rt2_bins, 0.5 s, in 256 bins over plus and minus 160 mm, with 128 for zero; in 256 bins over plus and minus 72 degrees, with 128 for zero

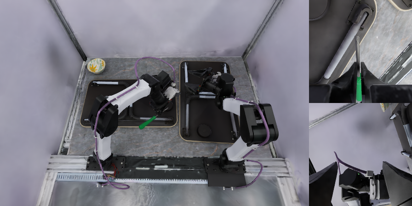R 409 -130 215, 65 75 -12, -35 16 -92, 73. L 252 26 111, -11 -34 -93, -81 -52 28, 5. Camera -134 17 944, 47 4 -88, 2 -100 -3

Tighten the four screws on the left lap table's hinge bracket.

0 128 128 128 128 128 128 48 169 136 153 109 153 171 255
